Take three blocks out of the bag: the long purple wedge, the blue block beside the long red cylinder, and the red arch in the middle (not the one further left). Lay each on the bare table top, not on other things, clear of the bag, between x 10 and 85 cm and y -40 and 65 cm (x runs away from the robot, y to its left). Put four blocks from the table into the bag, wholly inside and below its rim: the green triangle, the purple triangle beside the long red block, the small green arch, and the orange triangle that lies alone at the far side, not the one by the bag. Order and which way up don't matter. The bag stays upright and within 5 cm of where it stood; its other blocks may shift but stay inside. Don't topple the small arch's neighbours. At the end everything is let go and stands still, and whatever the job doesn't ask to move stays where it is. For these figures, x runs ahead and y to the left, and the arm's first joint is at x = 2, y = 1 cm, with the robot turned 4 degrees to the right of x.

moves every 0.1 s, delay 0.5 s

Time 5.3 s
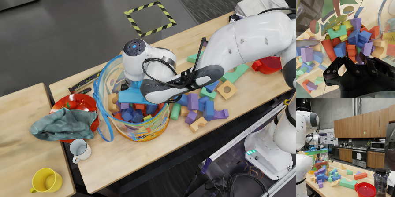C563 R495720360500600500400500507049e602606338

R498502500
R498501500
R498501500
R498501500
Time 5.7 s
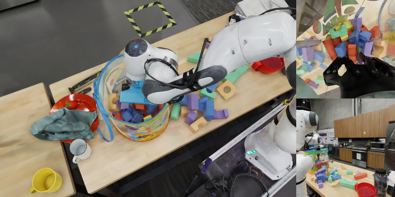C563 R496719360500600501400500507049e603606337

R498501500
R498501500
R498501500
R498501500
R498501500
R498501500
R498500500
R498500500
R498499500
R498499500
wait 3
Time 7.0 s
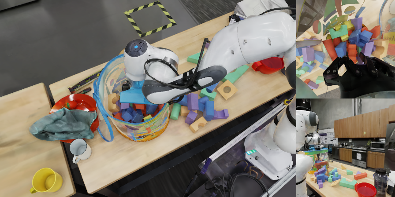C563 R496719360500600500400500507049e603606337

hold
hold
R496500501
R491500503
R488499505
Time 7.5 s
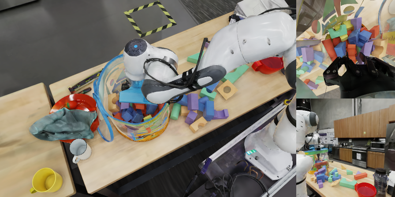C563 R495719360500600500400500507049e603606338

R487497506
R497504503500498499500
R507510500
R512523498501497498500
R513534498501496498500
R511538499502496499500
R508538501502497500500
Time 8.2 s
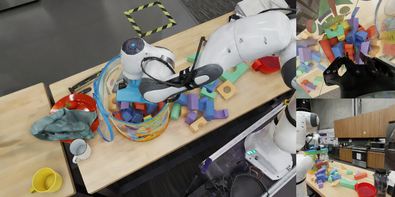C563 R492719361498600499400498507049e601607339

R506530502
R505521502
R504512502
R504508500
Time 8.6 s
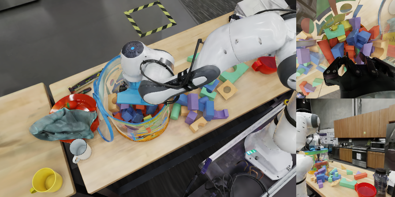C563 R494726360500600499400501505049e599608340

R504507499
R504507499
R504507499501499500460
R504506499501500500460
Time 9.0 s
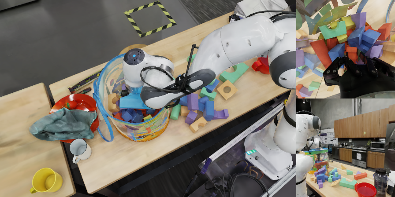C563 R494732360500600499400500504049e597610342

R504506498501500500460
R504506496500500500463
R503506496500500500473
R505508495500500499482
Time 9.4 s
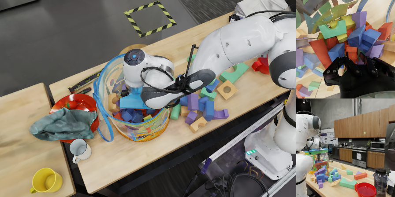C563 R494733361500600500400500503047e597610342

R507509495500500499491
R510511495
R511510496
R511509497
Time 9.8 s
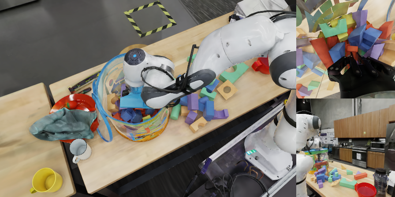C563 R493732362499600500400499503010e597610342

R511509496
R511509496
R511509496
R511509496
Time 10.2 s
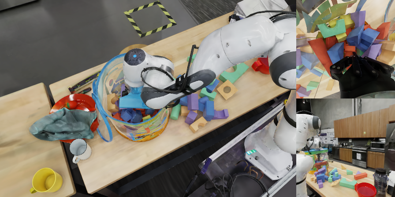C563 R492732361498600500400498503001e597610342

R511509496
R511509496
R511509496
R511509496
R511509496
R511509496
R511509496
R511509496
R511509496
R511499496
R510489497
R510479497500500497540
R510469497500500497540
R509463497499500497540
R505459496499500498537
R503466497499500499528
R503475497499499500519
R503483497498499500510
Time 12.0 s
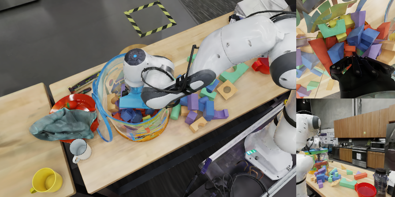C563 R493731361499600501400499503012e598609341

R504487497
R504489497
R504489497
R503489498
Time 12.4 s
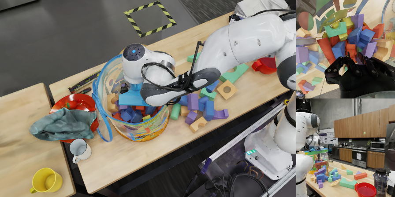C563 R494723361499600502400499504048e600608339

R502490499
R501494500
R500498501
hold
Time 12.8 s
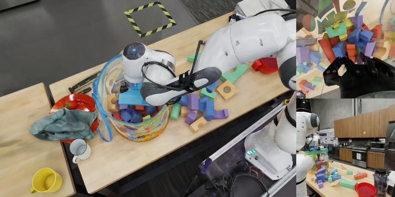C563 R494723360500600501400500504049e601607338

R500503501
R500503501
R499503500
R499503499
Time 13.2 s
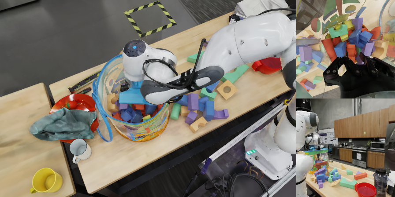C563 R495720360500600500400500503049e602606338

R499503499
R499502499
R499502500
hold
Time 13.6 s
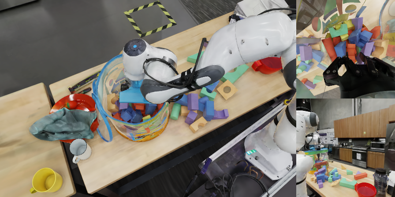C563 R495720360500600500400500503049e602606338

hold
hold
hold
hold
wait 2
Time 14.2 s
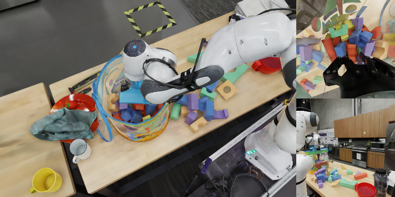C563 R495720360500600500400500503049e602606338

R499502499
R500504497
R500506495
R501508493
R501509493
R502511493
R502512493
R502512493
R502511493
R502511494
R502512495
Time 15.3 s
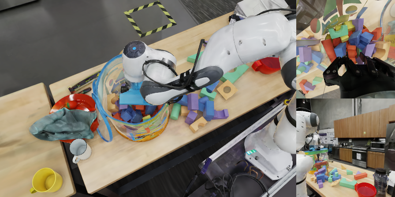C563 R495722359500600499400500502049e601607338

R502512496
R502510497
R501510498503501500500
R501511499503501500500
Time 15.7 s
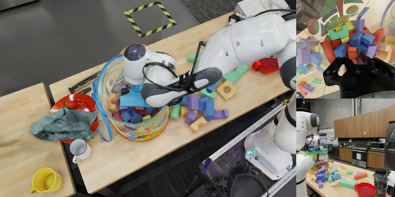C563 R495725358500600498400500502049e601607339

R501512499503501500500
R501510500503502500500
R501511501503502500500
R501511502504501500500
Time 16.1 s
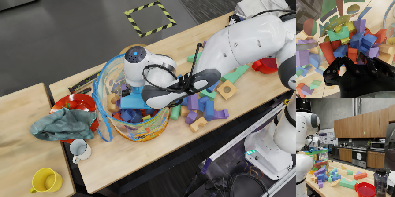C563 R495727357500600497400500502049e600608339

R501511502504501500500
R500512502504501500500
R499513502504501500500
R500512502504501500500
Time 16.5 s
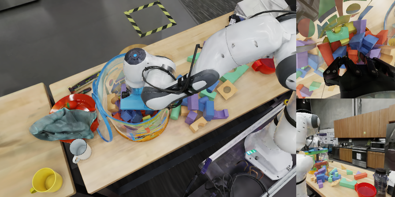C563 R495729356500600497400500502049e599608340

R500509502503501500500
R501507502503501500500
R501505503503501500500
R501504503504501500500
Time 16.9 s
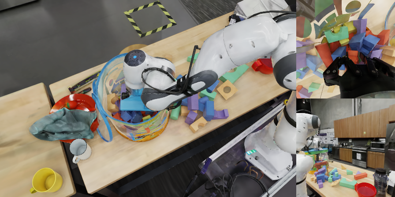C563 R495731356500600497400500502049e598609341

R501503502504501500500
R501503501503501500500
R502502500
R502501501
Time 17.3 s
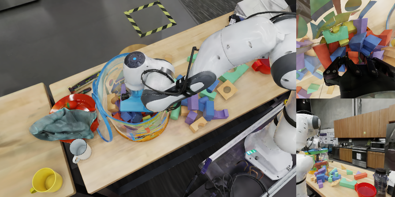C563 R494733356500600497400500502049e597610341

R502501501
R502500501
hold
hold
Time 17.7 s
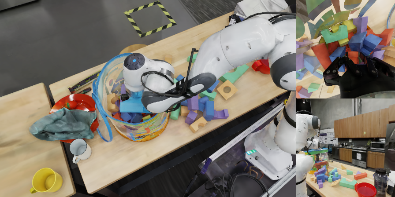C563 R494733357500600500400500503049e597610341

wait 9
R501499500500500500460
R501499500500500500460
R500499500500500500460
R500499500500500500463
R499500499500500500469
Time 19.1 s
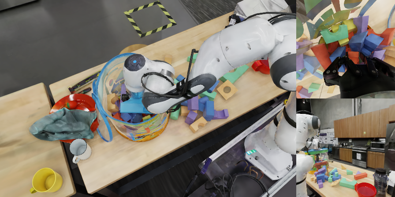C563 R494734357500600500400500503049e597610340

R499500499500500500469
R499500499500500500469
hold
hold
